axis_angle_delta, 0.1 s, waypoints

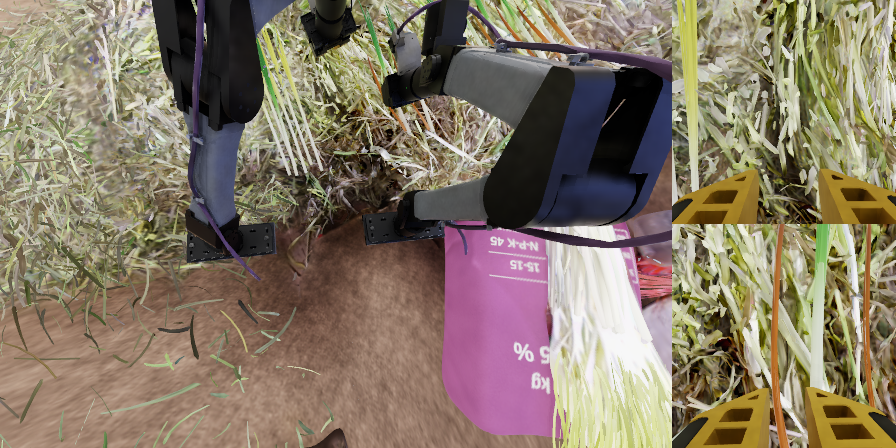R 331 -212 187, 57 14 -81, 25 -97 1, 15. L 442 -58 215, 41 -1 -91, 31 -94 14, 29. Camera -83 -2 655, 19 -7 -98, -10 -99 5

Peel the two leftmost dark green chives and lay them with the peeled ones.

right position: 1.8 1.1 1.8; rotation: 0.00 -0.90 0.44 4.7; gripper: 1.7
left position: -0.6 0.4 0.3; rotation: 0.80 0.23 0.56 2.6; gripper: 3.0
